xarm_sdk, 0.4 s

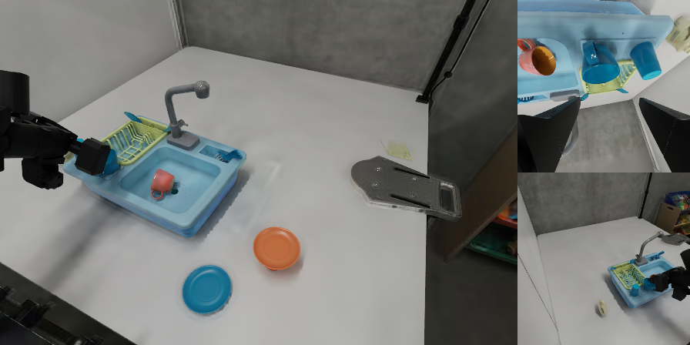R 482 162 193, 73 19 -66, -7 98 21, 73. Camera 206 -359 576, 65 28 -71, 40 -91 1
arm.set_servo_cartesian([482.4, 162.4, 193.3, 162.5, 46.6, 171.1])
arm.set_gripper_position(721)

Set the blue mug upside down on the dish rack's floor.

arm.set_servo_cartesian([479.6, 159.2, 185.3, 172.6, 58.3, 185.6])
arm.set_gripper_position(725)
